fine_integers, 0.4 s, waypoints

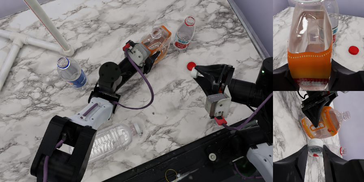R 242 -238 180, 67 67 -33, 60 -21 78, 29. L 397 -176 94, 35 -94 3, -94 -35 -3, 43. Camera 135 -3 777, 22 -10 -97, -41 -91 0
24173,-23822,18020,15914,19046,17538,2934,39668,-17648,9433,14317,-10274,15060,4273

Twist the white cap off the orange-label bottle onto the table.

24673,-23262,16804,15956,20470,16035,0,39353,-16827,8099,14595,-10259,14615,8477
